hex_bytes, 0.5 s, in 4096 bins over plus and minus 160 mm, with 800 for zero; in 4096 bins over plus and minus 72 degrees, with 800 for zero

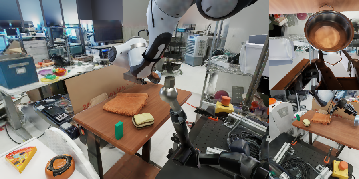R 105 268 923, 59 41 69, -76 1 65, 37. Camera 392, 0 40 92, 100 0 0

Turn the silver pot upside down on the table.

A4B7FE70E80390B7FFFFD
